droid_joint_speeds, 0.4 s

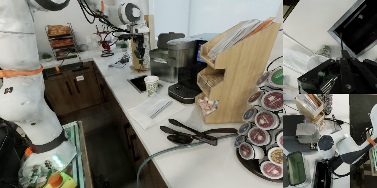R joints 3 14 25 -101 -11 110 78, 555 247 503, -4 -9 -99, 73 68 -9, 2. Camera 199 -551 762, 34 80 -49, 90 -43 -10

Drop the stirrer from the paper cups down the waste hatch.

[0.03, 0.08, 0.08, -0.05, -0.10, 0.24, -0.51, 1.00]
